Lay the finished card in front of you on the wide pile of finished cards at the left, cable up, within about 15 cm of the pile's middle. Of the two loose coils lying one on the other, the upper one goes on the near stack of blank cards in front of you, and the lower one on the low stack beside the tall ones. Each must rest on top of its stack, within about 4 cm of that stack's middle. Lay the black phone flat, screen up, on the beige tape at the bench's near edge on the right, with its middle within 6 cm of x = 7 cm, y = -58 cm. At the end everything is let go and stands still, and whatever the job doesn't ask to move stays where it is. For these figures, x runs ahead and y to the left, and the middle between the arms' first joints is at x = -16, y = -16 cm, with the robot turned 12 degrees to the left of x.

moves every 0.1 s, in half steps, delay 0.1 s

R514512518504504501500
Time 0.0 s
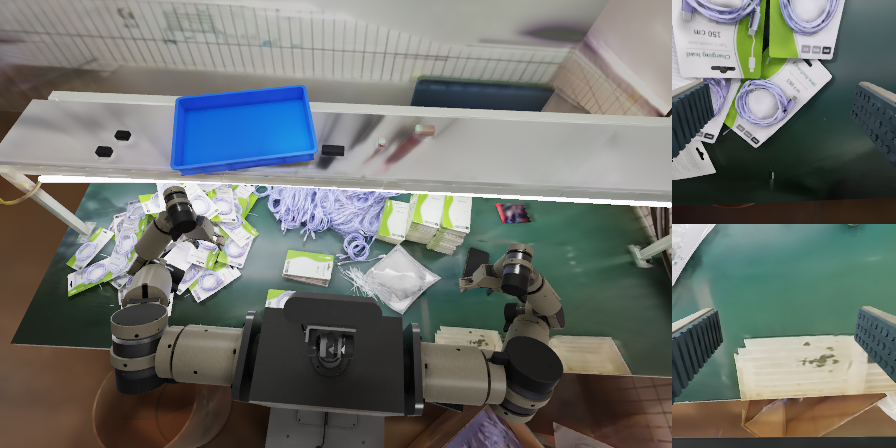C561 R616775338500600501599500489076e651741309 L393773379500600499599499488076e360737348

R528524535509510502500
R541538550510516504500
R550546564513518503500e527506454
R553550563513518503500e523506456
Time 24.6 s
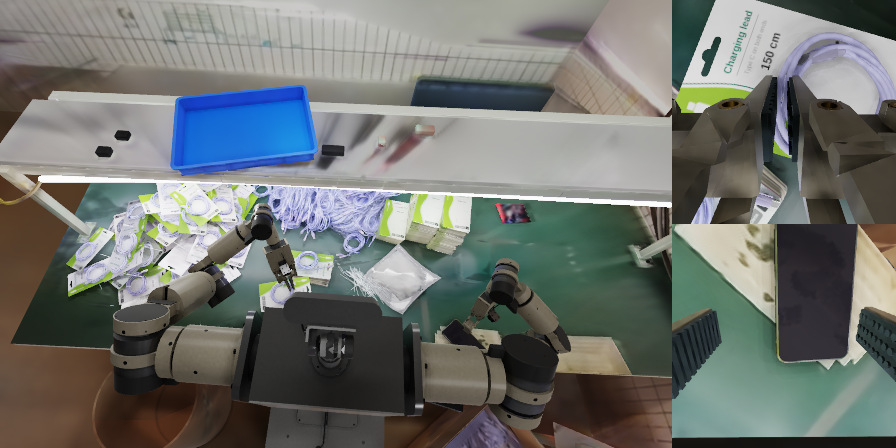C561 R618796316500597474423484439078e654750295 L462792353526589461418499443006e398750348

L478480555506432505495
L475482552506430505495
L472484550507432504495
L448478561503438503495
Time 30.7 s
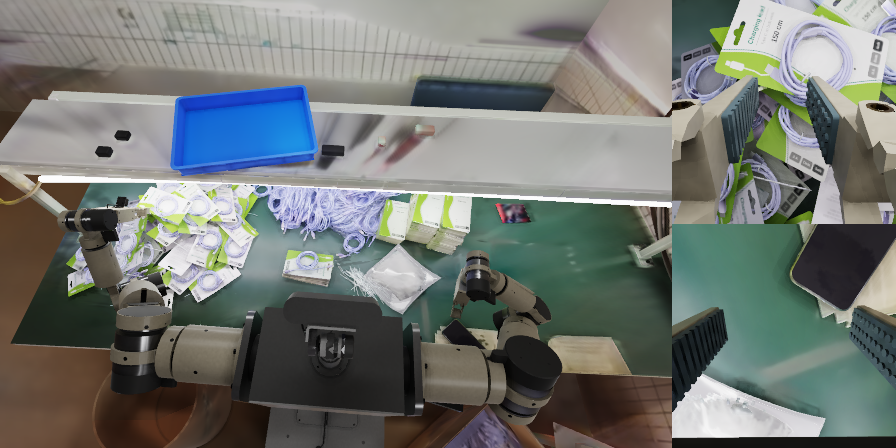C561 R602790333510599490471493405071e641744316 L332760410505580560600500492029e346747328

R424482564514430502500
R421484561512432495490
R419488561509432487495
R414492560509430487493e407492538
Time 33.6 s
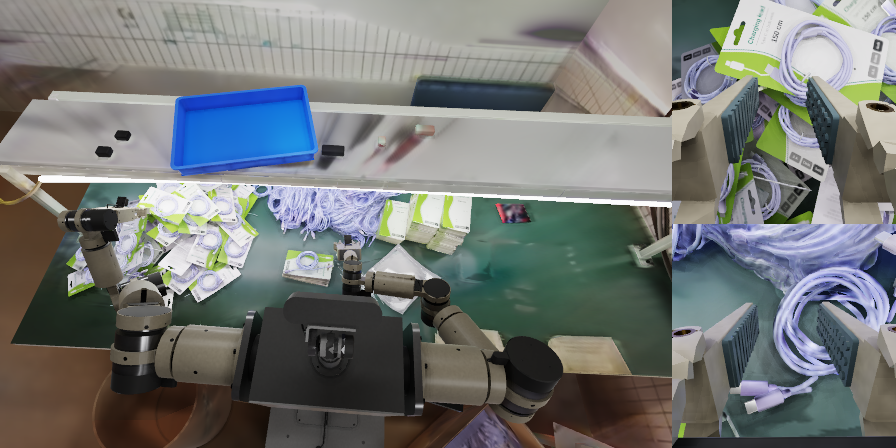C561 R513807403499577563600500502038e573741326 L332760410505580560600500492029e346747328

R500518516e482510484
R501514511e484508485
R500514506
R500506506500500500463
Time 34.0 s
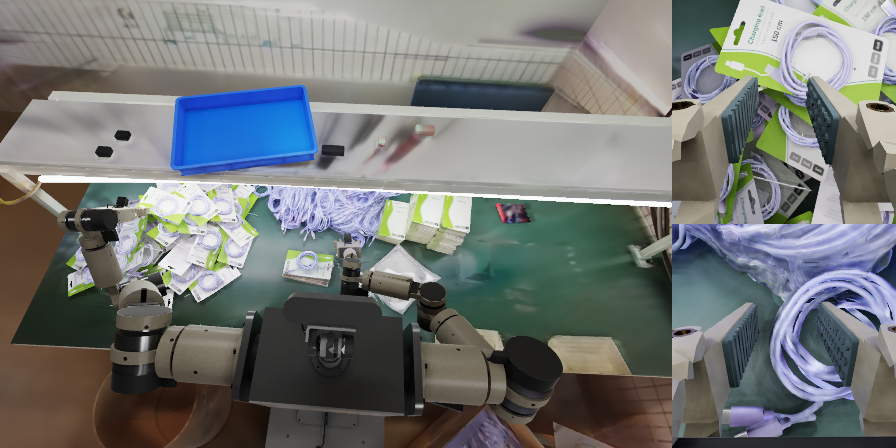C561 R513810406499577563600500502038e570742324 L332760410505580560600500492029e346747328

R500500500500500500463
R500500500500500500476
R500502500499500499486
R500500500499500499486
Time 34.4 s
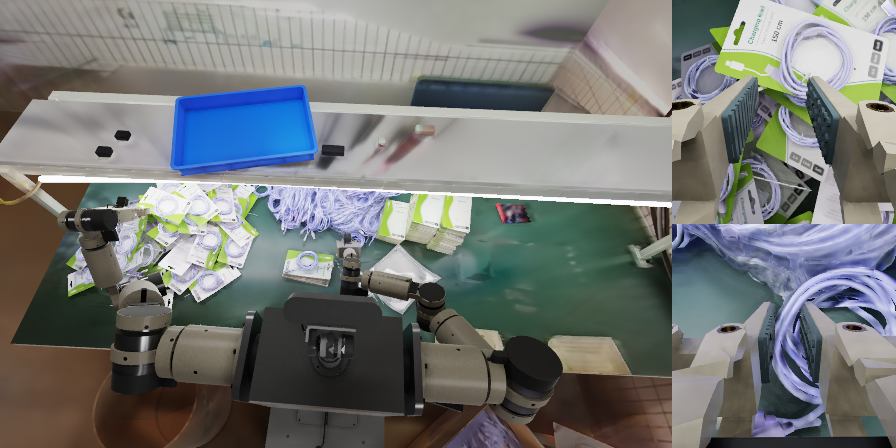C561 R513811405499578563600500502015e570742324 L332760410505580560600500492029e346747328

R501500501500500500486
R500490497495500506490
R500480492490500515490
R498476490487500518490
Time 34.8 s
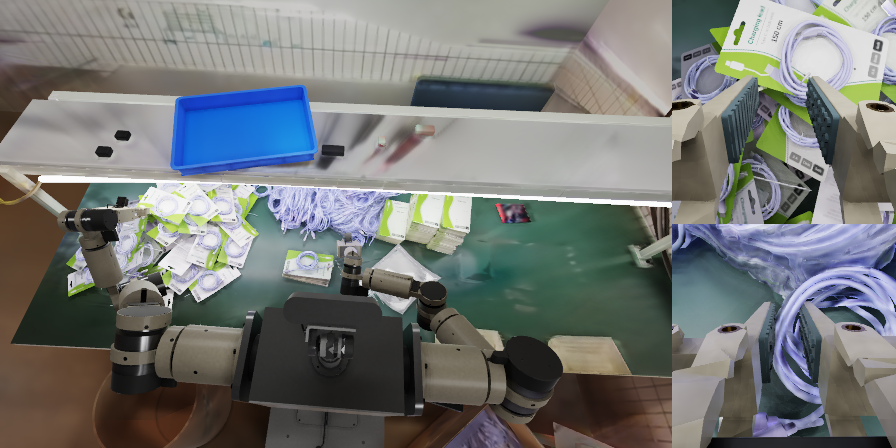C561 R513809405496580560600504502014e572742325 L332760410505580560600500492029e346747328

R498478487486500519490
R492482476494500510490
R490488467
R489486464
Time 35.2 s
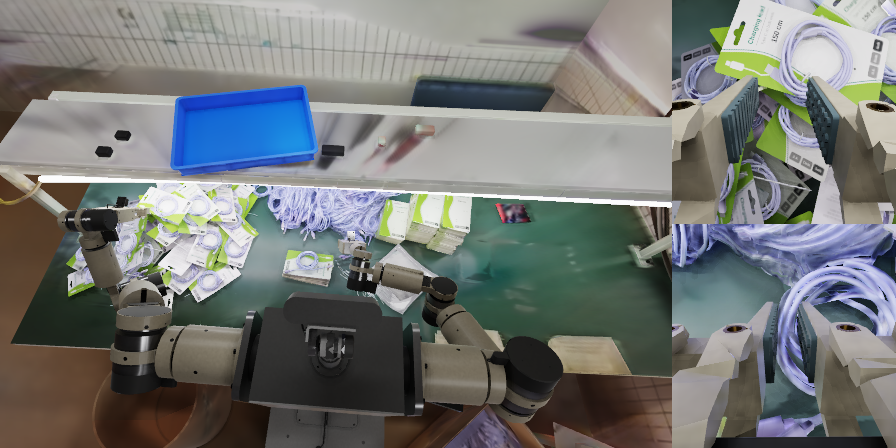C561 R512805399489583555599513501012e578742328 L332760410505580560600500492029e346747328

R491482465501500499490e497518489
R503466481509500490490e487508491
R511450491513500482490
R511452499512500484490
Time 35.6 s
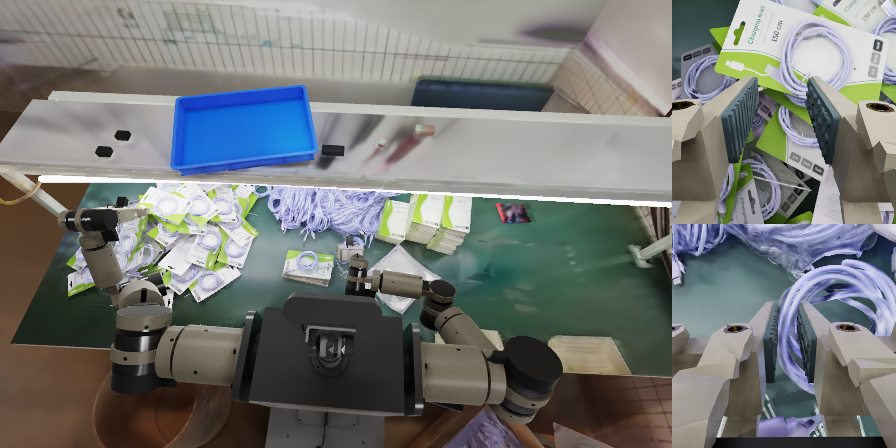C561 R512799395494581558600507501012e577743326 L332760410505580560600500492029e346747328

R510460501511498488490
R506478500505498494490
R500496500
Re495506493
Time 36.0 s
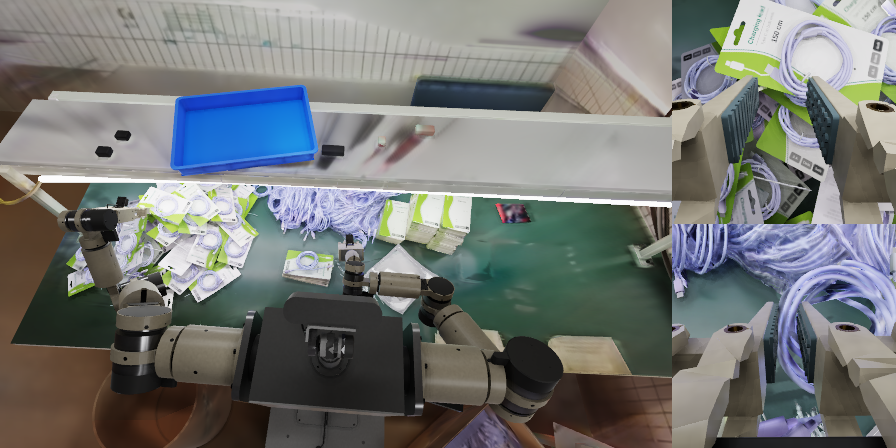C561 R514792394499578563600499502012e575741327 L332760410505580560600500492029e346747328

Re495506493
hold
hold
hold
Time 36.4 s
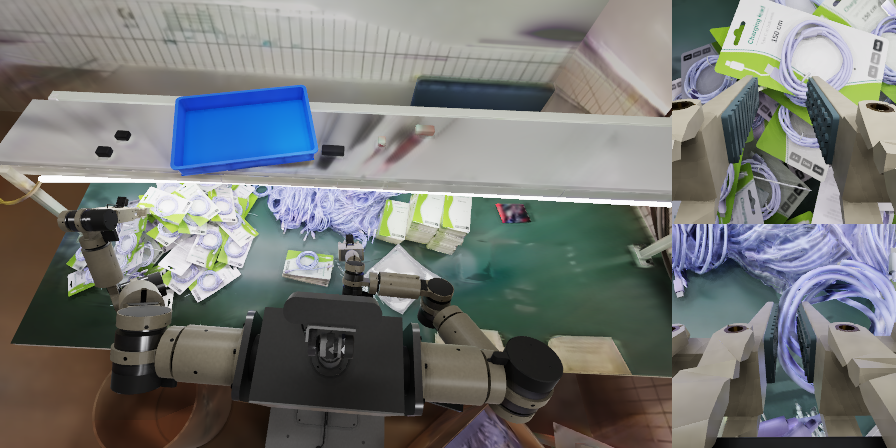C561 R514792394499578563600499502012e575741327 L332760410505580560600500492029e346747328

hold
hold
hold
hold
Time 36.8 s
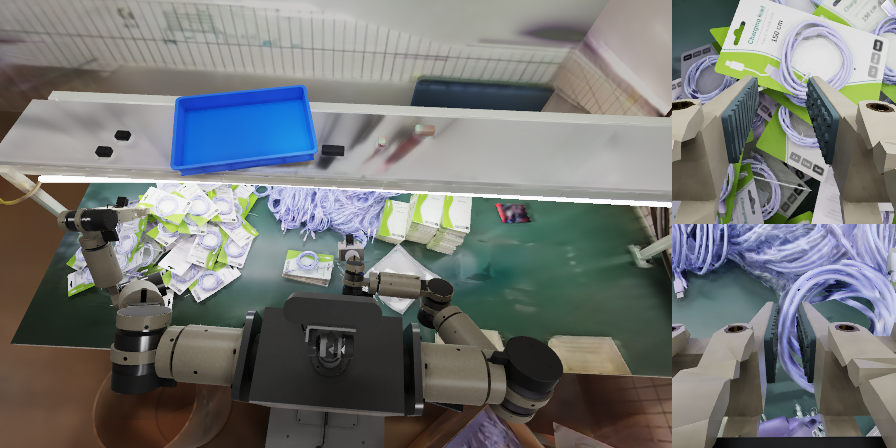C561 R514792394499578563600499502011e578742327 L332760410505580560600500492029e346747328

R523496510500496500490
R548494521500494500490
R573494533500490500490
R590492540501486501490
R595492547501486501490e595524496
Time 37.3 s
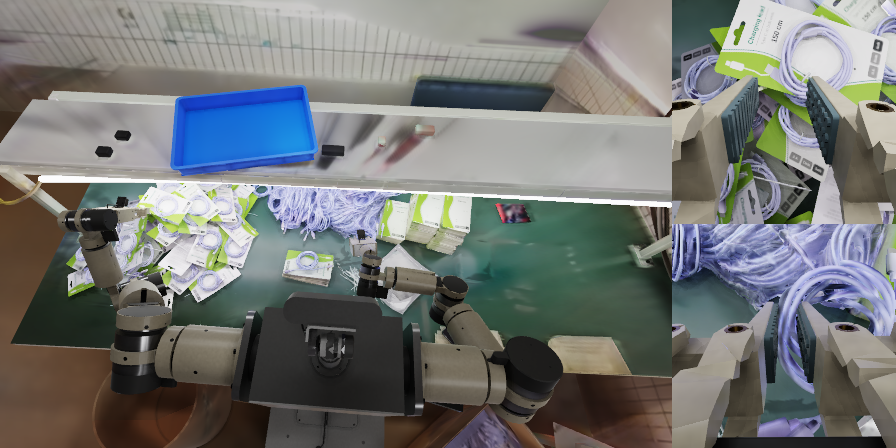C561 R526791400494578563600500510011e589743329 L332760410505580560600500492029e346747328

R594494551500484500490e584522489
R583502560499484501490
R574508574500484500490
R558512573500486500490
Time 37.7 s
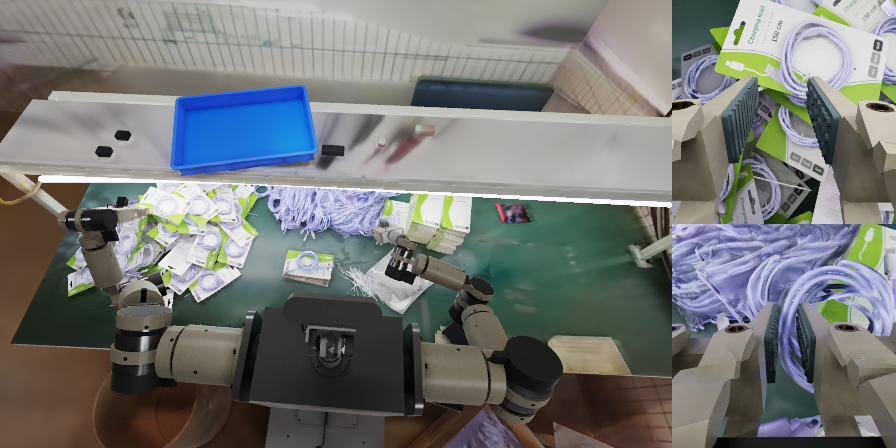C561 R546791415484578561597500525011e607745329 L332760410505580560600500492029e346747328

R544516568500488500490e507494504
R527522548500494500491e490508496
R511528523
R506530514
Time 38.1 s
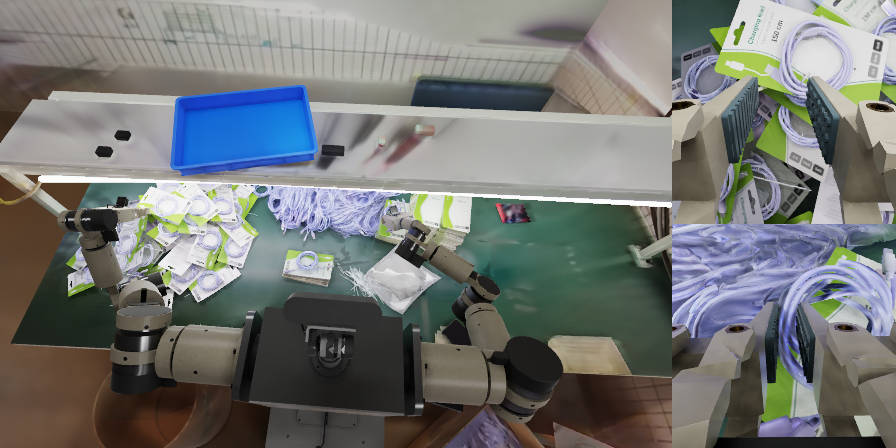C561 R552795425481578560595501530011e609745329 L332760410505580560600500492029e346747328

R505532510
R502518504
hold
hold
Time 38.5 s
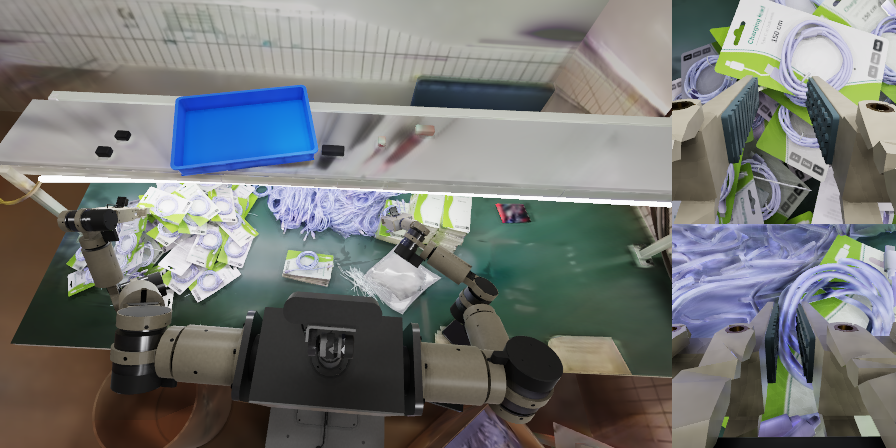C561 R553799427481578560595500530011e609745329 L332760410505580560600500492029e346747328

hold
R500500500500500500523
R500500500500498500523
R500500500500498500518
hold
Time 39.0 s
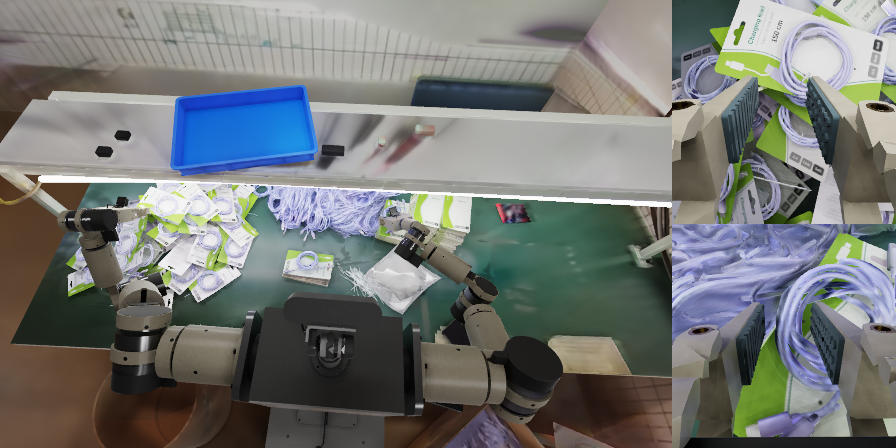C561 R553799427480578560595501531031e609745329 L332760410505580560600500492029e346747328

hold
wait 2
R502484489
R507470477
R510464471501498499500
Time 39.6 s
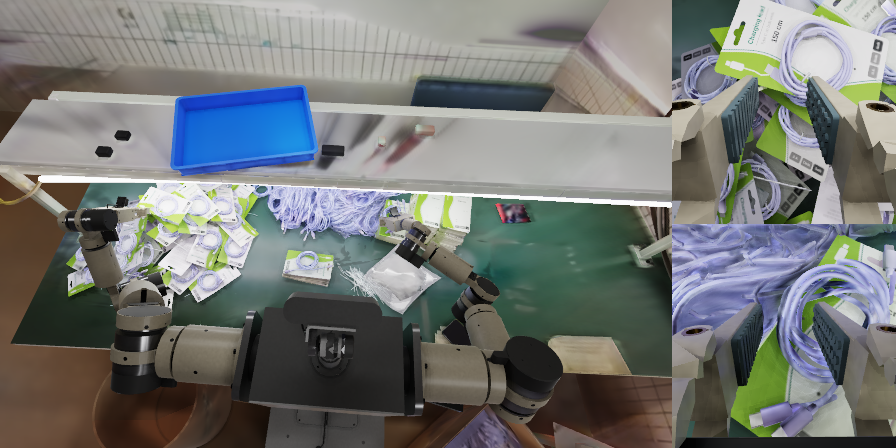C561 R553797425480578560595500531032e610745329 L332760410505580560600500492029e346747328

R509460468
R513448461e515512489
R516438455e512512489
R509452463
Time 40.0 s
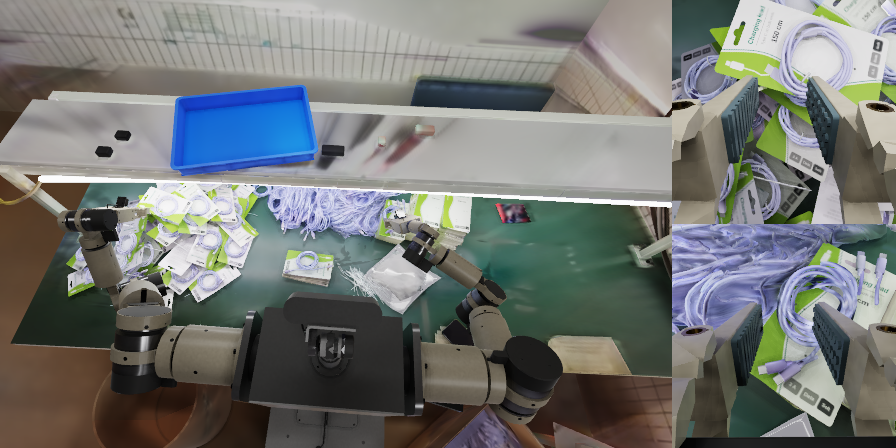C561 R557785415480578560595499532032e615747327 L332760410505580560600500492029e346747328

R508464473
R503480487
R501496499
hold
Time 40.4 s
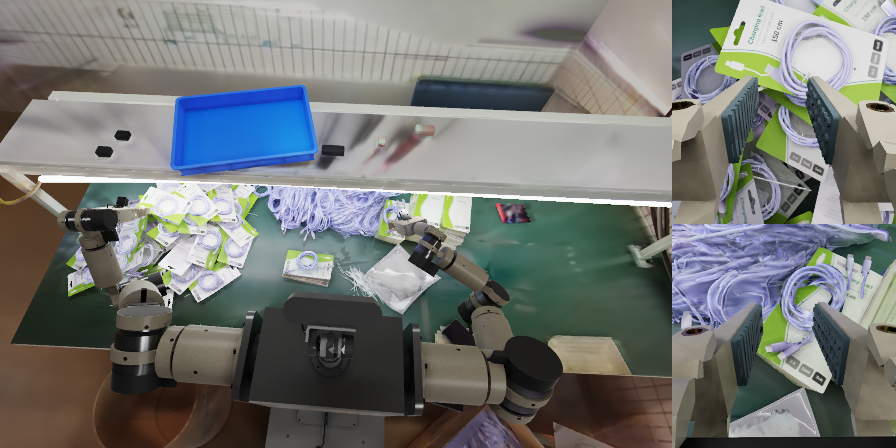C561 R558780412480577560595499532032e617747327 L332760410505580560600500492029e346747328

hold
hold
hold
hold
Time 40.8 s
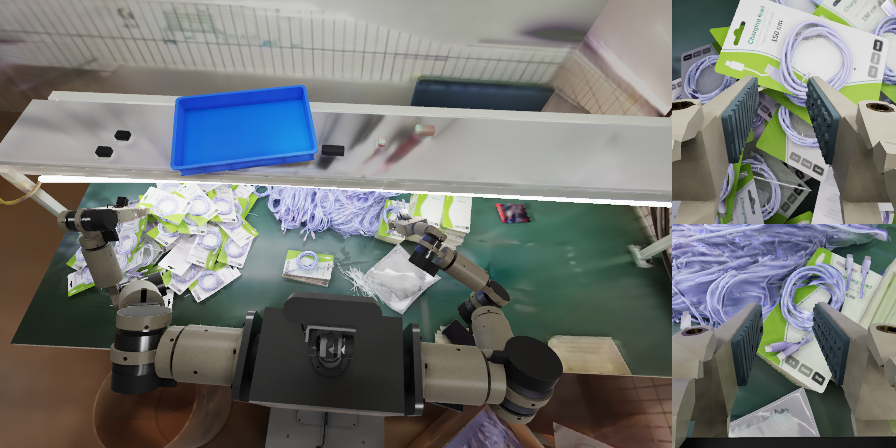C561 R558780412480577560595499532032e617747326 L332760410505580560600500492029e346747328

hold
hold
hold
hold
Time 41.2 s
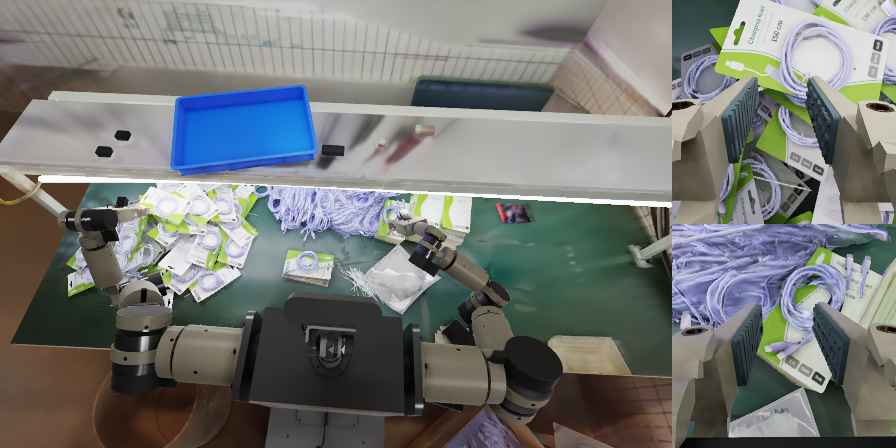C561 R558780412480577560595499532032e617747326 L332760410505580560600500492029e346747328

hold
hold
hold
hold
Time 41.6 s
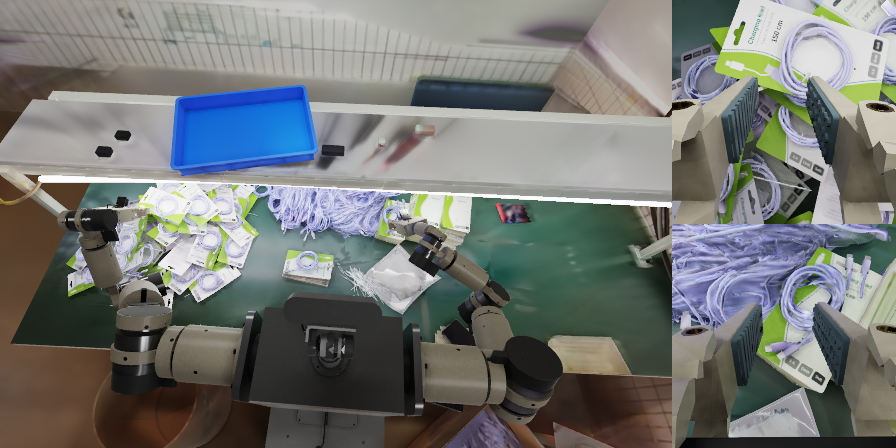C561 R558780412480577560595499532032e617747326 L332760410505580560600500492029e346747328

done
